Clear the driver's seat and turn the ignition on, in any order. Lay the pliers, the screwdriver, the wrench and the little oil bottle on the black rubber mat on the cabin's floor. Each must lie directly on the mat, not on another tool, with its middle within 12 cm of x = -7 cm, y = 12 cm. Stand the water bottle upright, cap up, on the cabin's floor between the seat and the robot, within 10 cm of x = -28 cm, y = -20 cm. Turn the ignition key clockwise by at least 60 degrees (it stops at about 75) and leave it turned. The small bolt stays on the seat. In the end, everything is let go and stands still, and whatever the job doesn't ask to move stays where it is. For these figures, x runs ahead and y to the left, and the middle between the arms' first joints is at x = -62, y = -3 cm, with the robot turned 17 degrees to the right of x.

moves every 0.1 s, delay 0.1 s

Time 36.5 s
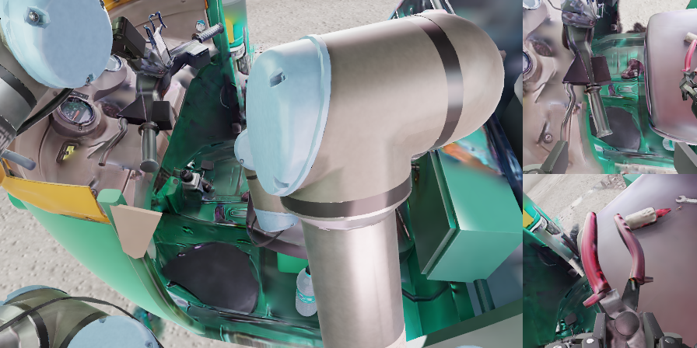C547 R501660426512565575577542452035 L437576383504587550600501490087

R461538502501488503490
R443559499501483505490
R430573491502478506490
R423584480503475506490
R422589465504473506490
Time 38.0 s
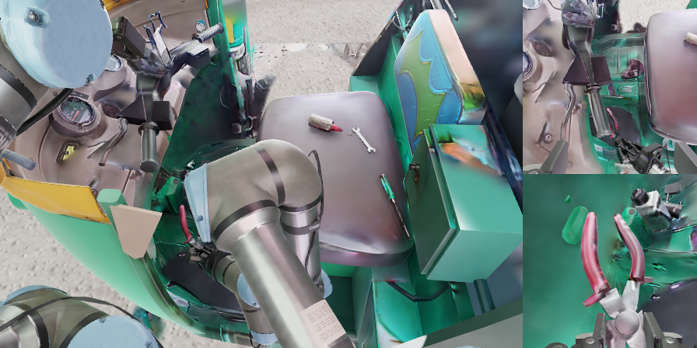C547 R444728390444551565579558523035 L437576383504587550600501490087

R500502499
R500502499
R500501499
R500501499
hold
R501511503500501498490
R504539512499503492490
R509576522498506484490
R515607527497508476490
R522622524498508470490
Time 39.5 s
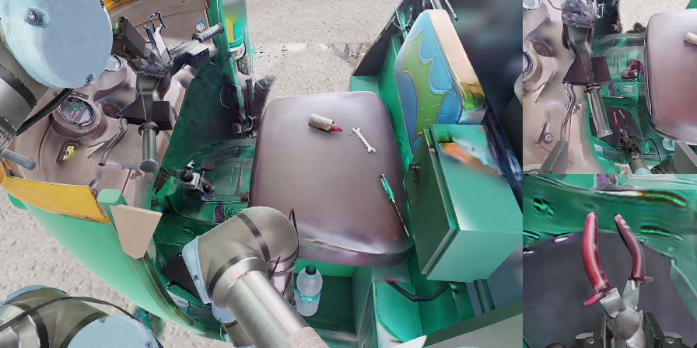C547 R458794400491574567600504509035 L437576383504587550600501490087

R503505500
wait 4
R500505500
R500511500
R500517500
R500518500
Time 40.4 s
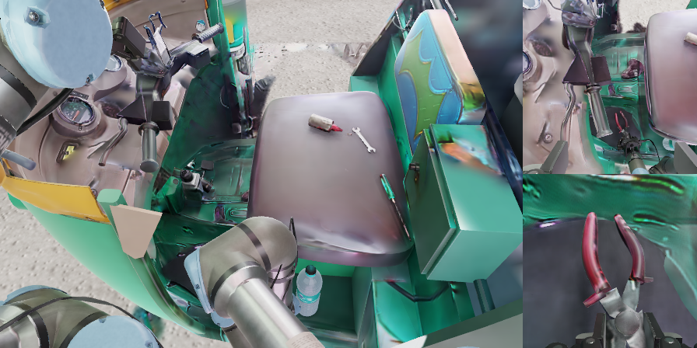C547 R459799400494574567600500509035 L437576383504587550600501490087

R500512500
R500512499
R501513499
R501518499
R500512499
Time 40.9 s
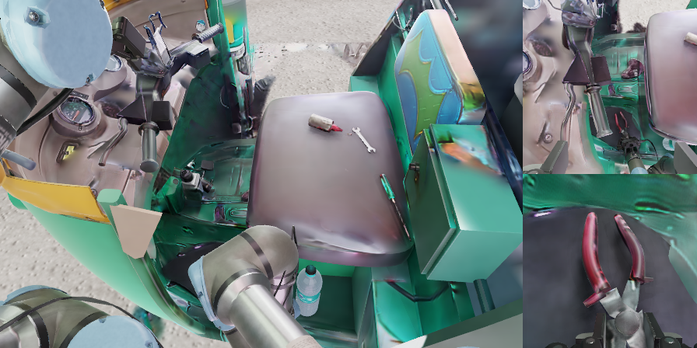C547 R459806400494574567600500509035 L437576383504587550600501490087

R500511499
R500510500
R500510499
R501507499
R501503499499500499516
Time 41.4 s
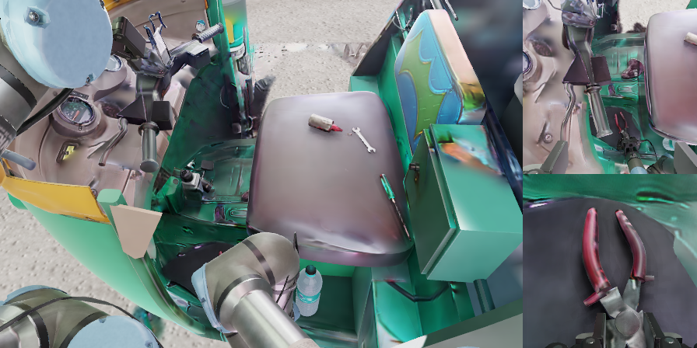C547 R459810400494574567600500509035 L437576383504587550600501490087

R501503499499500499516
R501502499500501500516
R500500500500500500512
hold
hold
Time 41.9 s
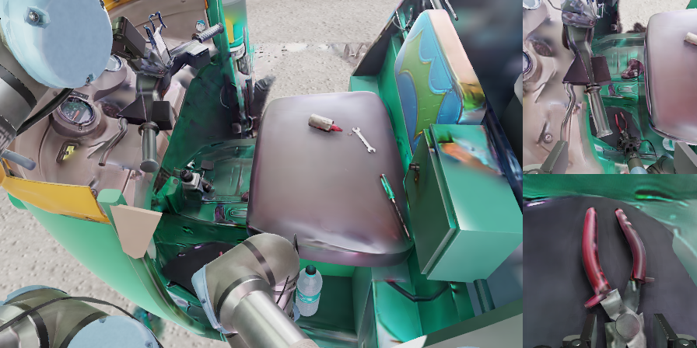C547 R459811400494574567600500509051 L437576383504587550600501490087

hold
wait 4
R500488494
R500476487
R508462480498501501500
R515458477496501501500
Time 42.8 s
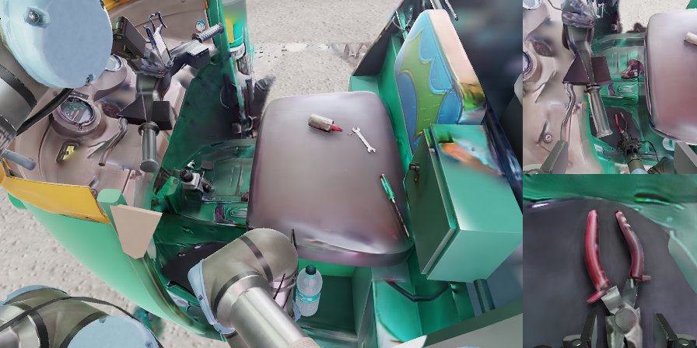C547 R460806397494575566600500509051 L437576383504587550600501490087

R524454475493502502500
R528452474491503502500
R532450474490504502500
R533449474489504501500
R532448476490505499500
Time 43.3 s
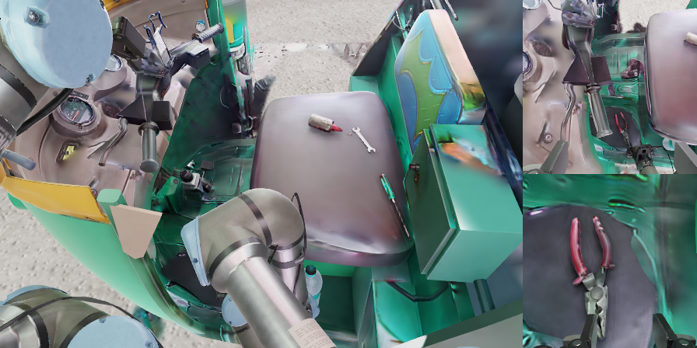C547 R471784386495582557600503504051 L437576383504587550600501490087

R531447476490505498500
R529445478491506496500
R528444479491507494500
R527442482493507492500
R527442483494507492500
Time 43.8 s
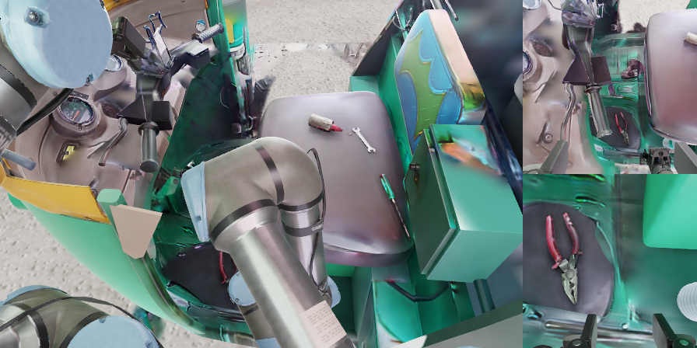C547 R485760375505590544600497495051 L437576383504587550600501490087

R527441486495507491500
R528440488495508491500
R529440492496508490460
R529440493497508490460
R530441498498508490460
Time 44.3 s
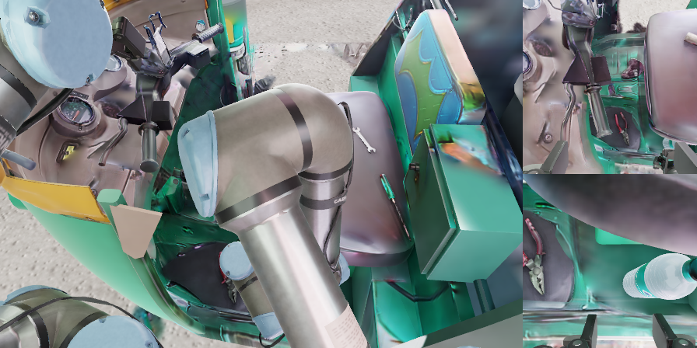C547 R498733370522591535597482484043 L437576383504587550600501490087

R532441500499508490465
R532446504499508490479
R531450507499508491491
R528458509499507492500
R526462511500506493500
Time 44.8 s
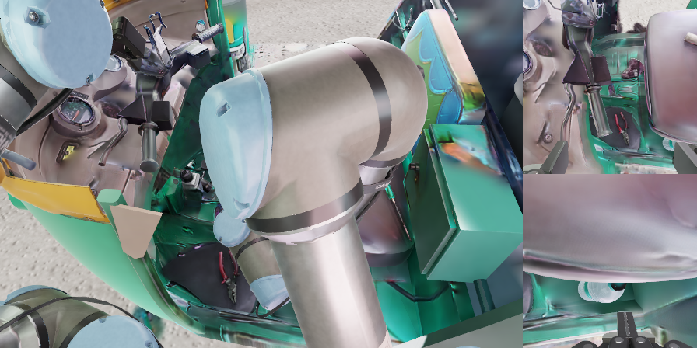C547 R512708371540587529590467473001 L437576383504587550600501490087

R521469510500504494500
R519473509500504495500
R511485505500502498500
R505493502
hold
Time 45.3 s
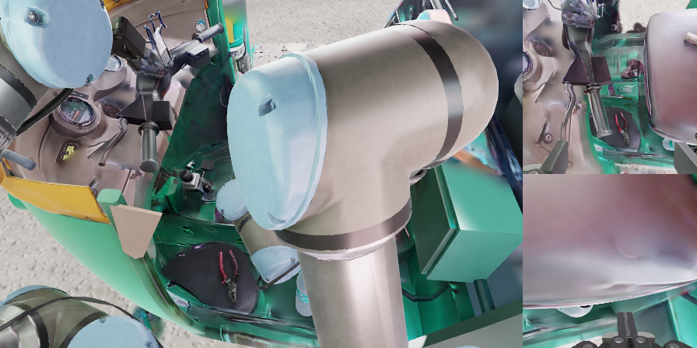C547 R520696375548584526586461467001 L437576383504587550600501490087

hold
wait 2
R504501505499501498500
R515502520499505495500
R531503542498509490500
R549504560497512485500
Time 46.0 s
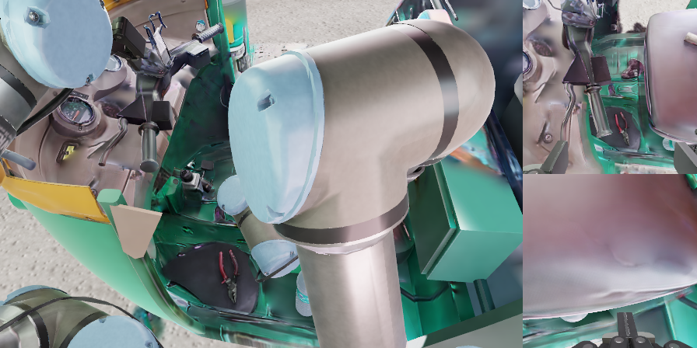C547 R523696379552582523583457465001 L437576383504587550600501490087

R565504571496514481500
R578504575495516479500
R587503574494516479500
R590502568493514479500
R589502558492512481500
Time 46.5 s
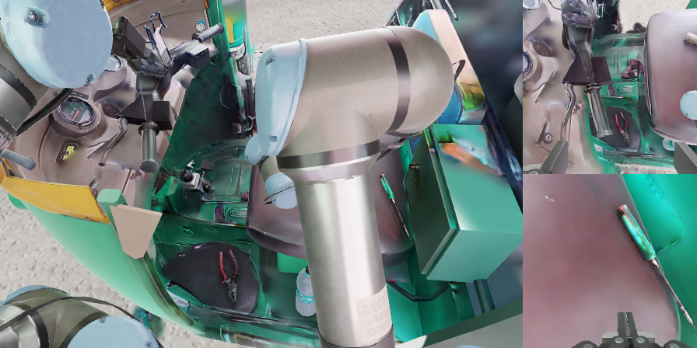C547 R555697411577564503557433453001 L437576383504587550600501490087

R580502547493510483500
R565502534494508487500
R541501520496505492500
R519501509498502497500
R504501502
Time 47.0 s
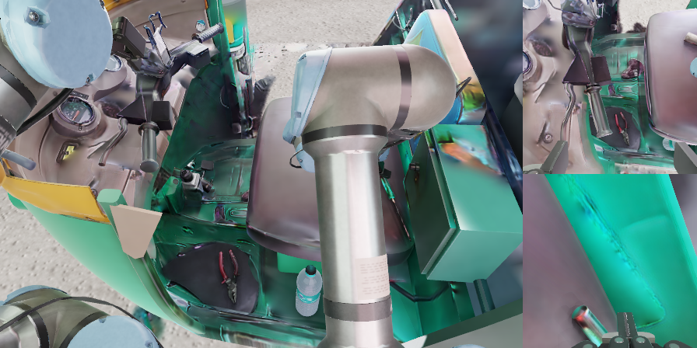C547 R584698428588546487535419454001 L437576383504587550600501490087

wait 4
R501501500
R502501500
R503501500
R503501500
R503501500
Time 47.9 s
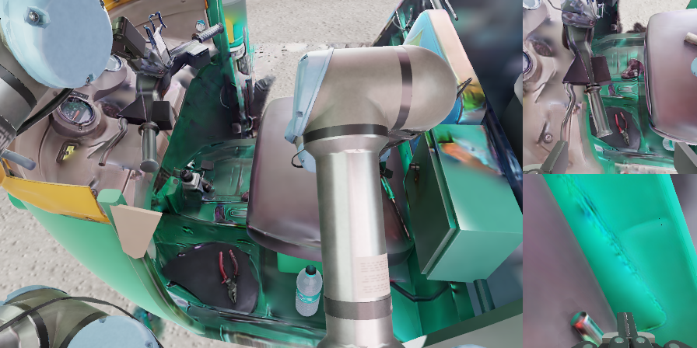C547 R585698428588545487535419454001 L437576383504587550600501490087

R503501500
R504501500
R503501500
R503501500
R503501500
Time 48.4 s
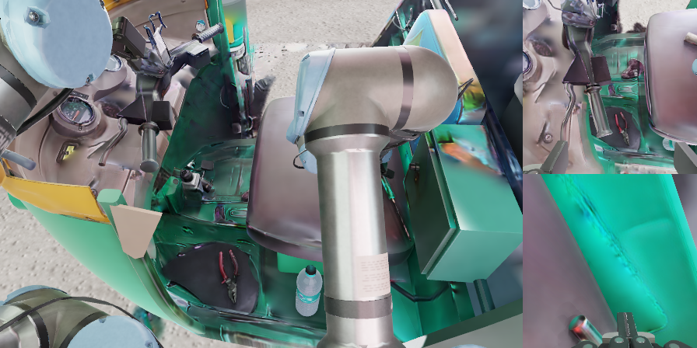C547 R587699428588545487535419454001 L437576383504587550600501490087

R504502500
R503502500
R503501500
R503501500
R503501500
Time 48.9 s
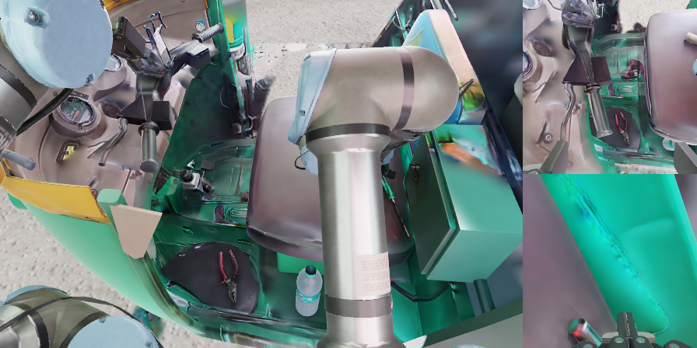C547 R588699428588545487535419454001 L437576383504587550600501490087

R503502500
R502502500
R503502500
R502502500
R503502500
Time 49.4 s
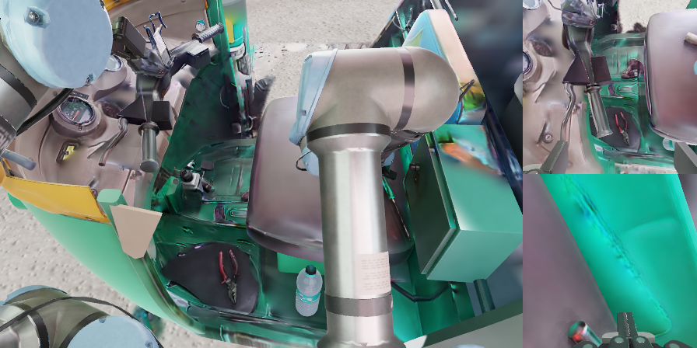C547 R589700428588545487535419454001 L437576383504587550600501490087

R502501500
R502501500
R502501500
R502502500
R502502500
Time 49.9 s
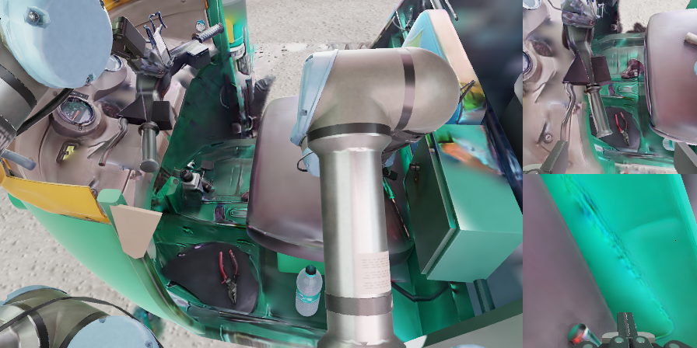C547 R589701428588545487535419454001 L437576383504587550600501490087

R502502500
R502502501
R502503501
R501503501
R501502501
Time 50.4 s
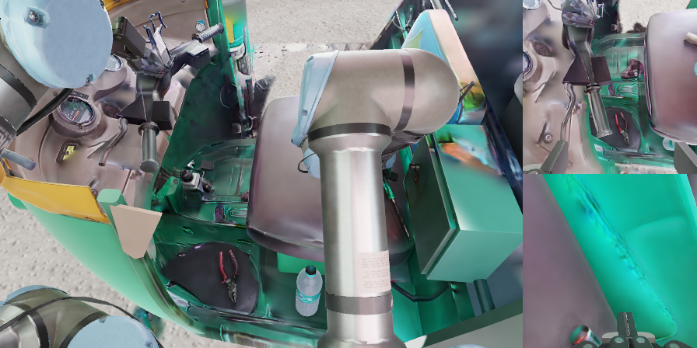C547 R590702428588545487535419454001 L437576383504587550600501490087

R501502501
R501502500
R501502500
R501502500
hold
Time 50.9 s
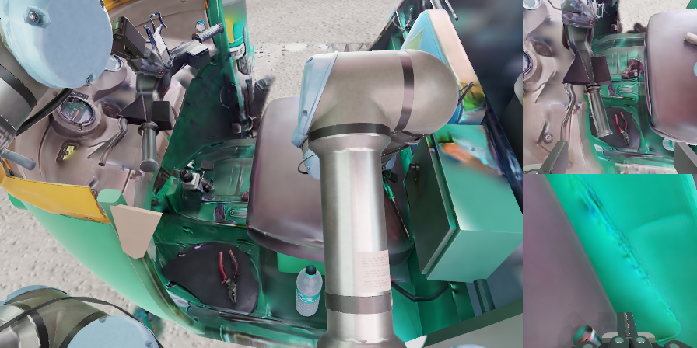C547 R590703428588545487535419454001 L437576383504587550600501490087

hold
R500500500
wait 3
R499500500
R497500500
R495500499
R493501499
R490501499
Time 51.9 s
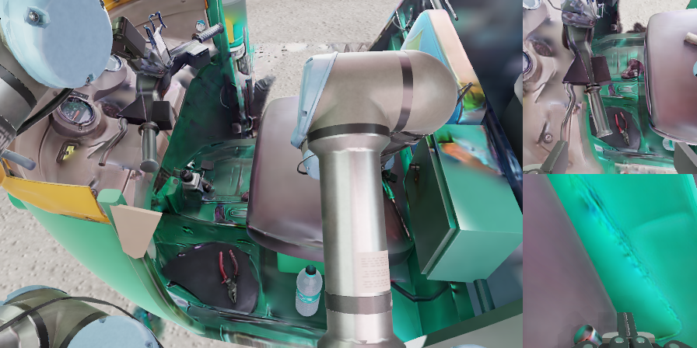C547 R589703428588545487535419454000 L437576383504587550600501490087

R489501499
R487501499
R488502499
R487502499
R487502498
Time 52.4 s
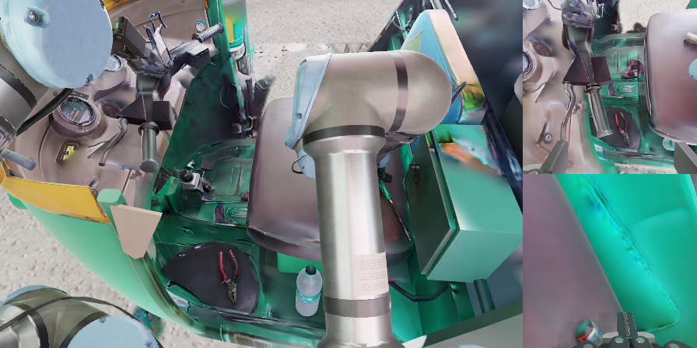C547 R585703428589545487535418454000 L437576383504587550600501490087

R486502498
R487502498
R487502498
R500500500
R500500500
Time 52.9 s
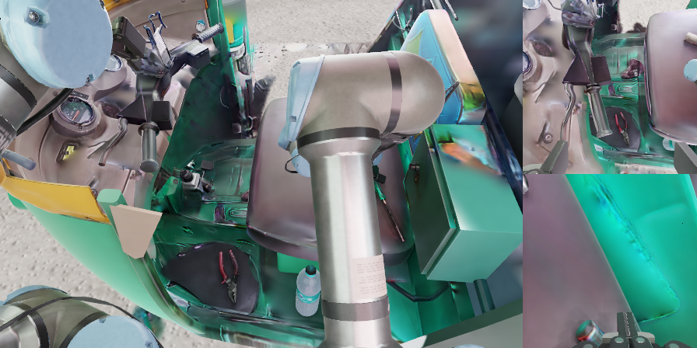C547 R581703427588545487535418454000 L437576383504587550600501490087

R502499500
R498499500
R501494501
R503490501
R504482501501500499514
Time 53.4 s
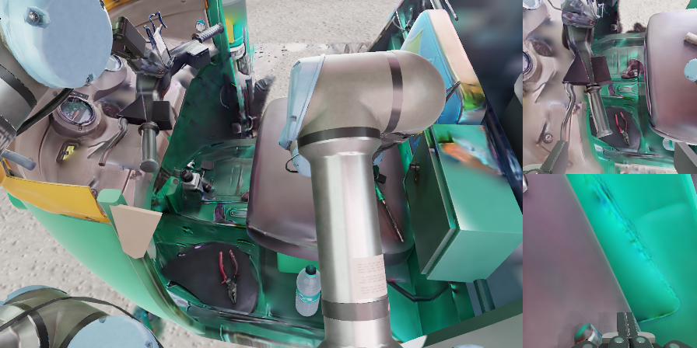C547 R581702427588545487535418454001 L437576383504587550600501490087

R503478501501500499514
R502475501500500499540
R500475501500500500528
R500484500500500500525
R500492501501500500514
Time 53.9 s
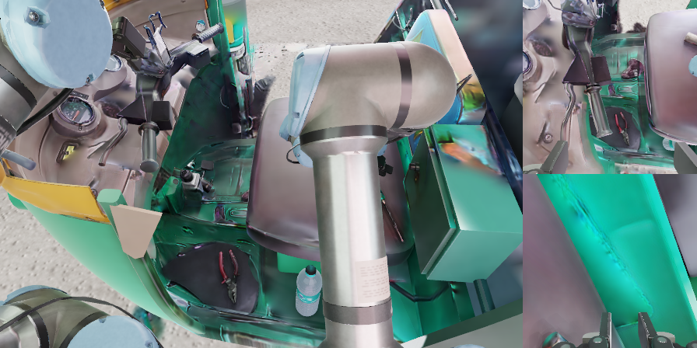C547 R582693427589544487534418454032 L437576383504587550600501490087

hold
hold
hold
hold
R501502499503502502460
R501504498506505504460
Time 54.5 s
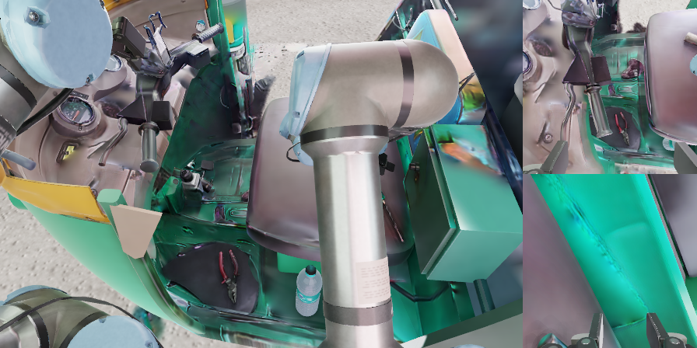C547 R582692428589545487534419453041 L437576383504587550600501490087

R501507496508507505460
R501507497508507505475
R501507497508506505489
R501507497508506505500
R501507496508506505500
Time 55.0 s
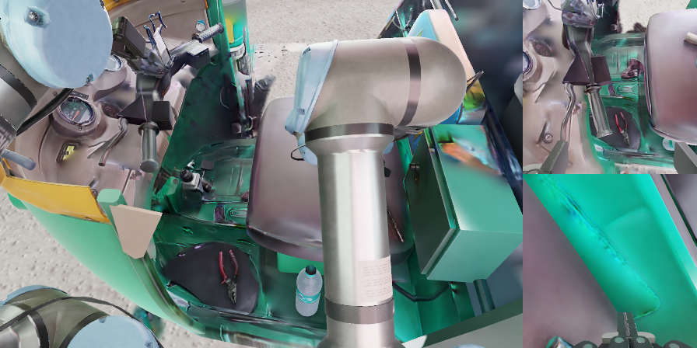C547 R583695426584553485535427441001 L437576383504587550600501490087

R501507497508507505500
R502508497505504504500
R503509499503502502500
R502507499
R501508499
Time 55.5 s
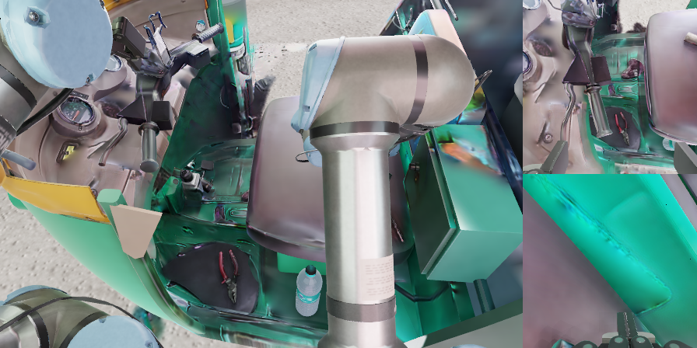C547 R583698425580558485535435433001 L437576383504587550600501490087

R501509499
R500510499
R500509500
R498506500
R496505500
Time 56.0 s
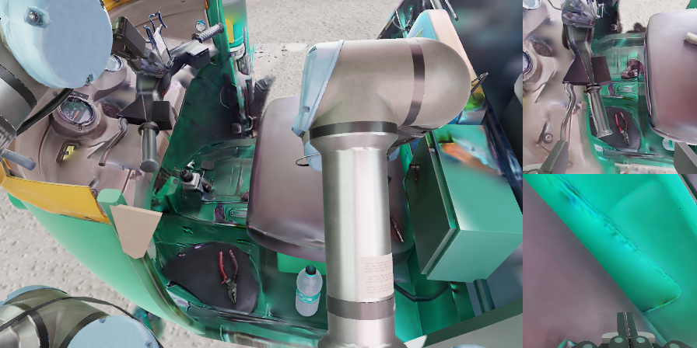C547 R584702425580558485535435433001 L437576383504587550600501490087

R493503499
R491502499
R490501499
R490501499
R489501499
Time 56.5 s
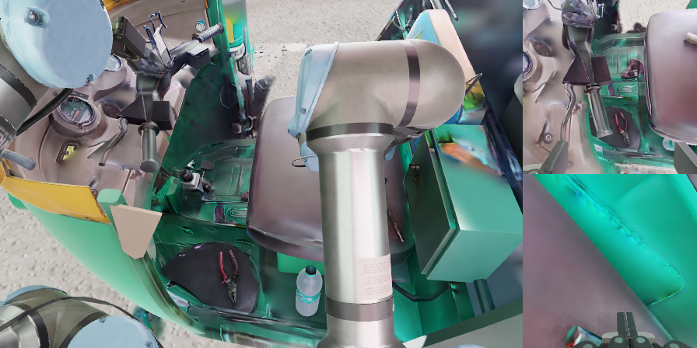C547 R580703425580558485535435433001 L437576383504587550600501490087

R489501499
R488501498
R488502498
R488502498
R488502498
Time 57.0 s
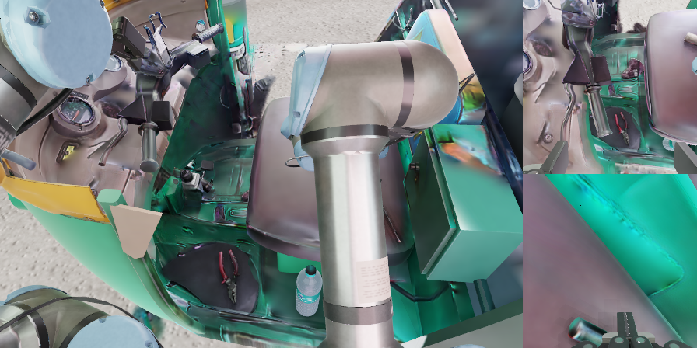C547 R576702425580558485535435433000 L437576383504587550600501490087

R488502498
R488502498
R488502498
R488502498
R488502498
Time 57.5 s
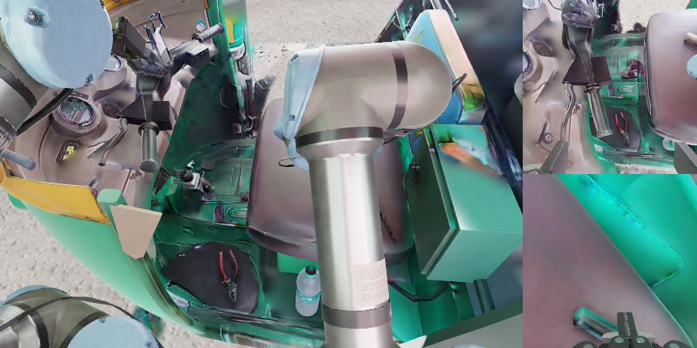C547 R572702424580558485535435433000 L437576383504587550600501490087

R488502498
R488501498
R489501498
R489501498
R489501498
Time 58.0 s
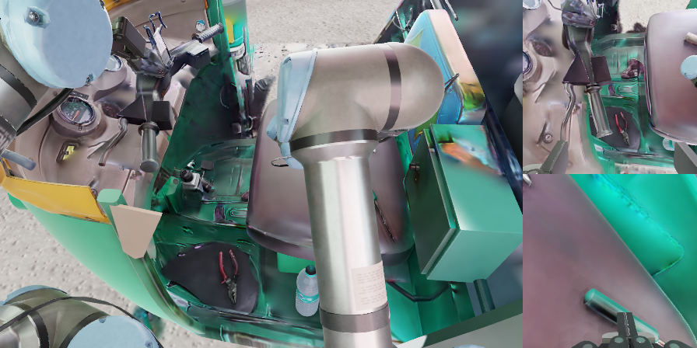C547 R566703424580558485535435433001 L437576383504587550600501490087

R491501499
R491501499
R491501499
R489502498
R489502498
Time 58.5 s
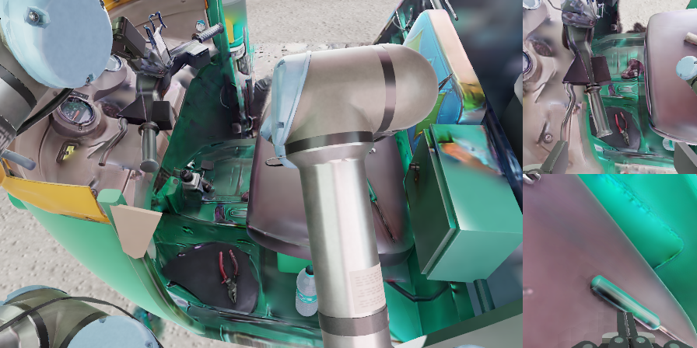C547 R562702423580558485535435433001 L437576383504587550600501490087

R489502498
R489501498
R489501498
R489501498
R489501498
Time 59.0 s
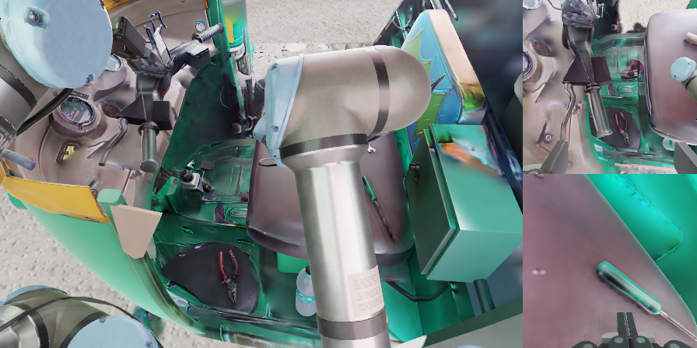C547 R558703423580558485535435433001 L437576383504587550600501490087

R490501498
R490502498
R489502498
R489502498
R489501498
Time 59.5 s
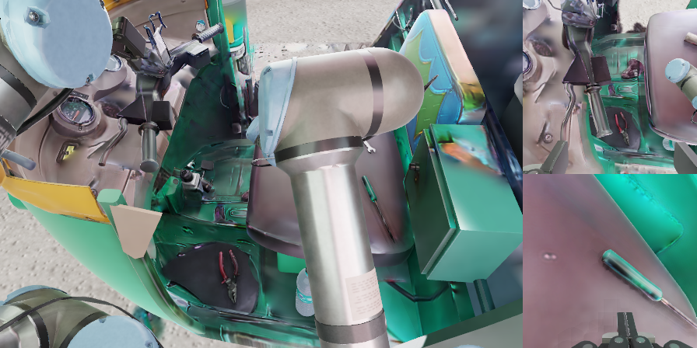C547 R553703422580558485535435433001 L437576383504587550600501490087

R489501498
R489501498
R494498499
R500494499
R503493500
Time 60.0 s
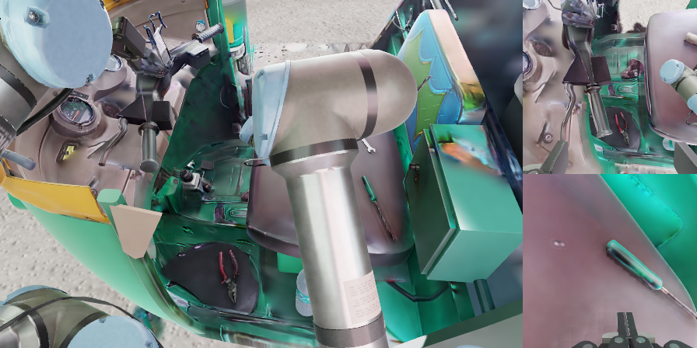C547 R549702421580558485535435433001 L437576383504587550600501490087

R503491500500500500514
R502490500500500500514
R501488500500500500514
R501488500
R501491500
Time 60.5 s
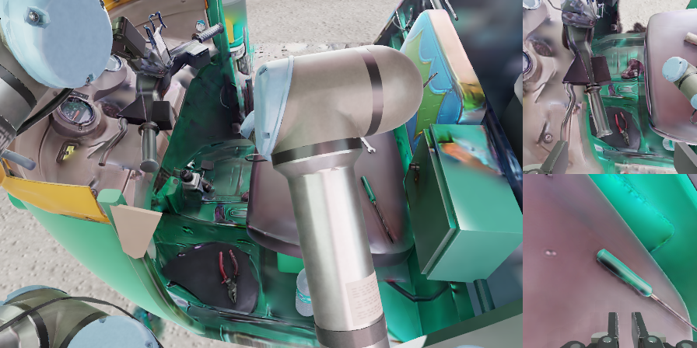C547 R550698421580558485535435433015 L437576383504587550600501490087

R501491500500500500526
R500491499499500500526
R500489499499500500525
R500488500500500500514
R500492501
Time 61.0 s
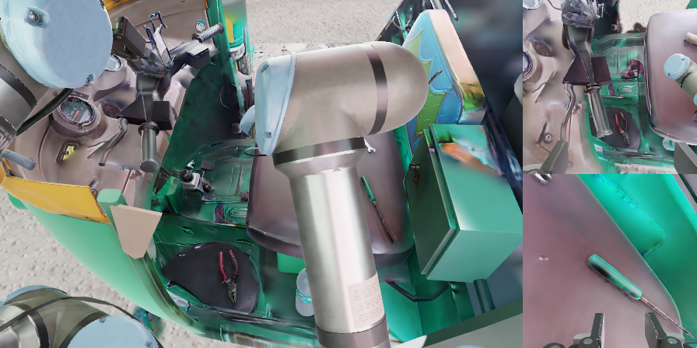C547 R550694421580558484535434433040 L437576383504587550600501490087

R500496500
hold
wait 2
R501498501500503502500
R504494504500508508500
R507487509501515516500
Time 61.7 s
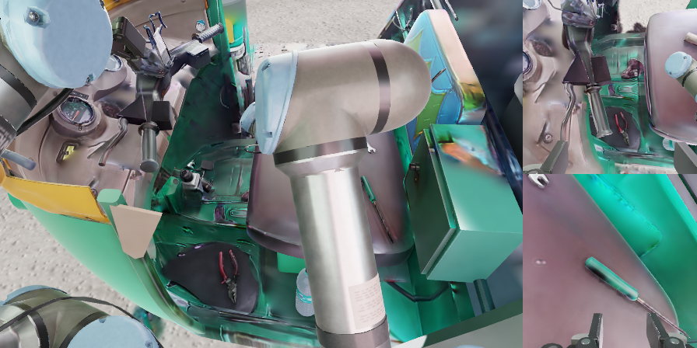C547 R550692421578560483535435432041 L437576383504587550600501490087

R507479513503520523500
R505473515504522524500
R503472515504519522500
R502479512503512515500
R501489506502505507500
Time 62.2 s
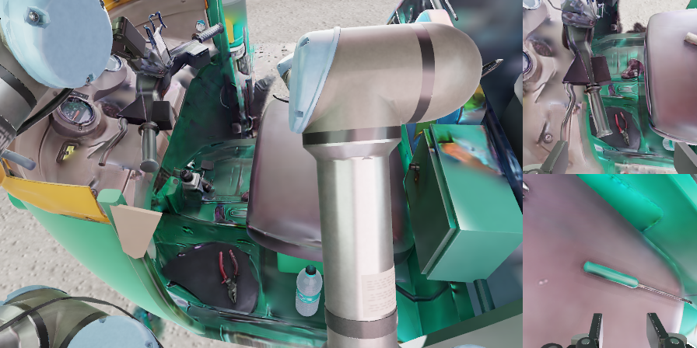C547 R553683427548581467532449420041 L437576383504587550600501490087

R500497502
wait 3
R500500500500501500500
R501501500501503499500
R502503501501507498500
R504505502502510496500
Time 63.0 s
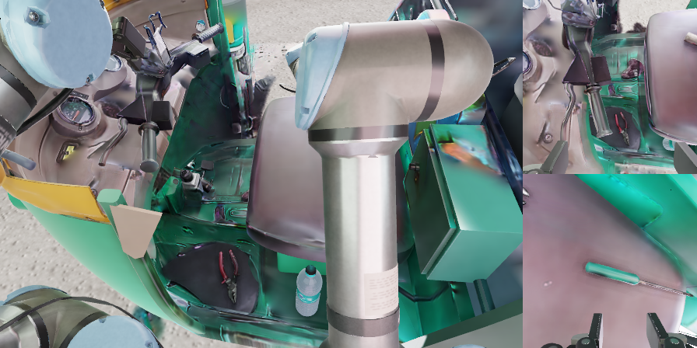C547 R553681428544583467530452418041 L437576383504587550600501490087

R505507502502513494500
R505508502503516493500
R506509502504518491500
R507510502505520490500
R508511502505521489500
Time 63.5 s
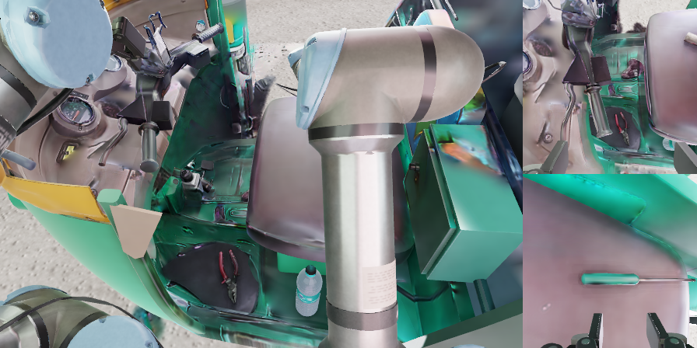C547 R555684429544580461505454411041 L437576383504587550600501490087

R508512502505523488500
R508512502506524487500
R508513502506524486500
R509513502506524485500
R509513502506524485500
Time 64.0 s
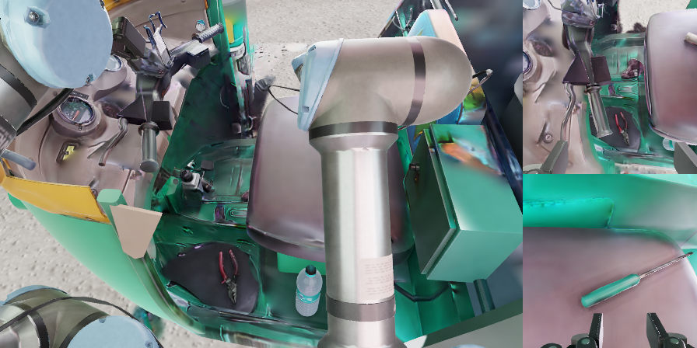C547 R558688430544576452464466413041 L437576383504587550600501490087

R509513501506524484500
R508513500506522484500
R508512500505521484500
R508511500505520485500
R508511500505519485500
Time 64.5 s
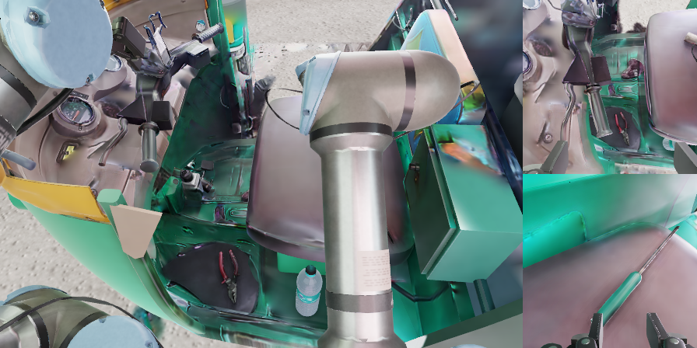C547 R562693431543570443429487430041 L437576383504587550600501490087

R507511500505517486500
R506509499504514487500
R505508500503512490500
R504507499503510491500
R504506500502507494500
